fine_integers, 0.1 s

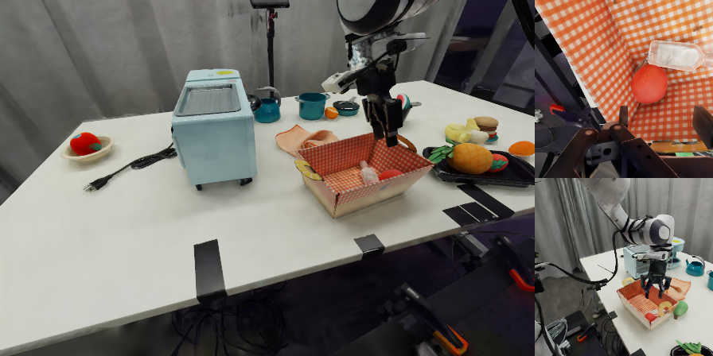R 458 -40 133, -37 -18 -91, 87 -41 -27, 62. Camera 147 383 393, 72 -28 -63, -39 -92 -4
45801,-4026,13287,-25149,-16734,6431,6170

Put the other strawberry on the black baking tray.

44847,-4792,10042,-25116,-16813,6324,6155
